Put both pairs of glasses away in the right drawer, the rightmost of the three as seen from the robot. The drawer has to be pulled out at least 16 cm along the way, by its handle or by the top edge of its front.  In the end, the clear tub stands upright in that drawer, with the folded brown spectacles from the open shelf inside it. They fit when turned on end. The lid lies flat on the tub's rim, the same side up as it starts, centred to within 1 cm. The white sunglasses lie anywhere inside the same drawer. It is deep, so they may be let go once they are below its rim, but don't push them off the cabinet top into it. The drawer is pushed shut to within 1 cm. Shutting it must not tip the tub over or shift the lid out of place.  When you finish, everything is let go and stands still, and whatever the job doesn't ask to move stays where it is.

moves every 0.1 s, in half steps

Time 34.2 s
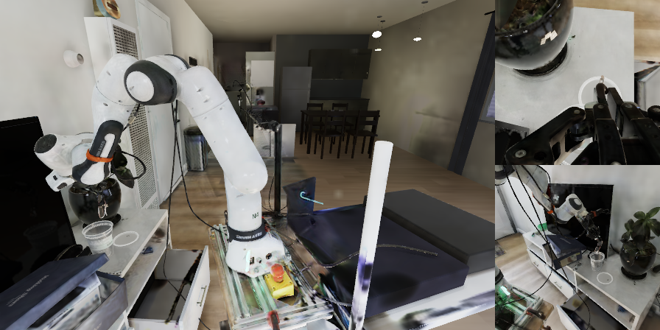C520 R339619488496576565600501506009e438504422

R461516480501482499491
R468514484501486499491
R480512492500490500491
R490506499
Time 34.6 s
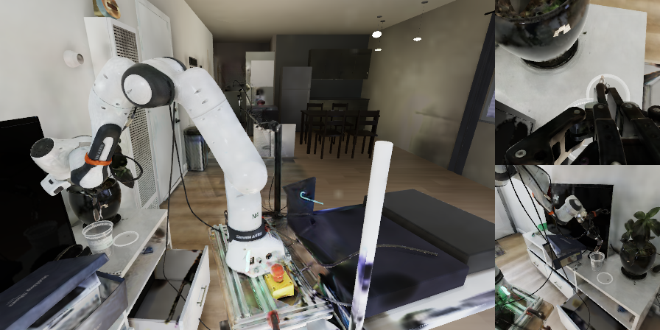C520 R335621485492575565599500513009e437506422

R497500503
R500496503
R503496500
R503496497
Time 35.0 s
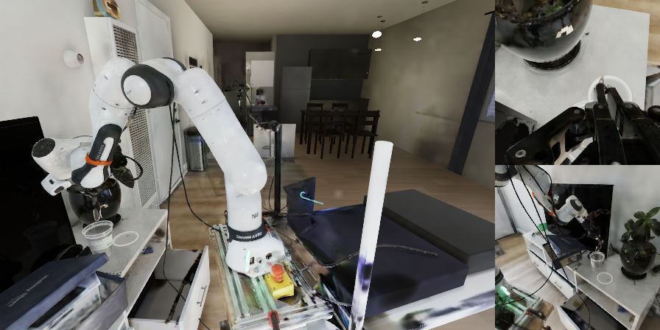C520 R334621486491575565599500513009e436506422

R504498496
R504498496
R504498498
R504498498
R504498498
R504498498
R504498498
R504498498
R504498498
R504498498
R504500498
R506500500
R507500498
R506500500
R504500498
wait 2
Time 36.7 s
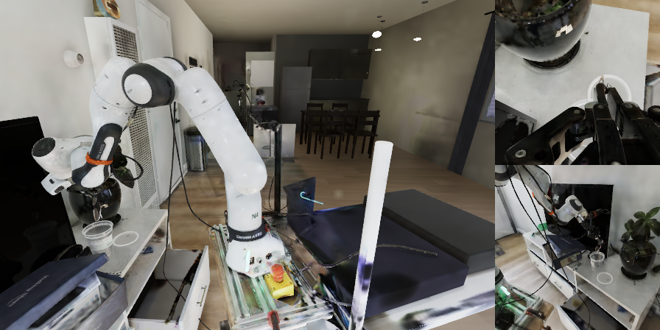C520 R334620486491576565599500513009e437506422

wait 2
R500530497
R501560496
R498574496
R491592497
